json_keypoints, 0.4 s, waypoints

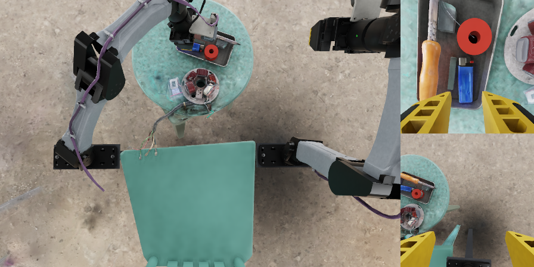R 272 -341 300, 42 4 -91, 3 -100 -4, 80. L 371 -10 62, -8 -24 -97, -98 19 4, 33. Camera 12 -22 854, 7 -2 -100, -1 -100 2
{"right": {"points": [221.8, -346.2, 408.6, 270.2, -291.1, 301.3, 273.0, -390.8, 297.7]}, "left": {"points": [381.1, 19.4, 178.2, 344.7, -4.8, 63.3, 397.1, -14.9, 61.3]}}

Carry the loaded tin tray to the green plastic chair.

{"right": {"points": [250.3, -301.5, 365.3, 295.1, -251.2, 256.5, 287.0, -339.6, 248.7]}, "left": {"points": [386.3, 26.7, 191.3, 352.8, -4.9, 77.4, 404.8, -2.8, 73.5]}}
